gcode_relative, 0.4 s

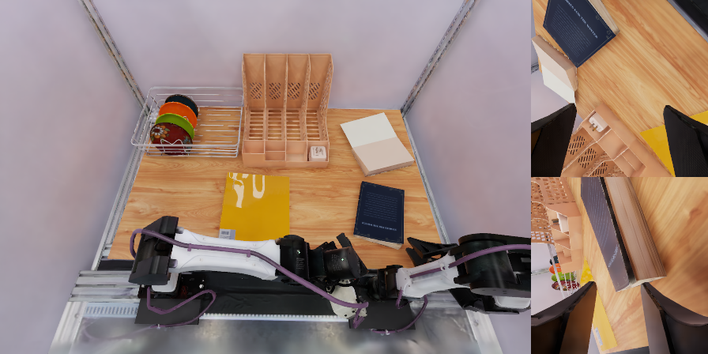R 119 -426 65, 90 15 -40, -37 -20 -91, 43. L 70 -160 172, 22 -60 -77, -35 69 -63, 78. Camera -108 14 855, 51 2 -86, 1 -100 -1

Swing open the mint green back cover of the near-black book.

T1 G91 G1 X3.6 Y1.7 Z-3.1 A2.0 B-0.2 C2.1 S43.3
T2 G91 G1 X-29.6 Y36.7 Z3.2 A-0.3 B-1.9 C8.3 S83.3
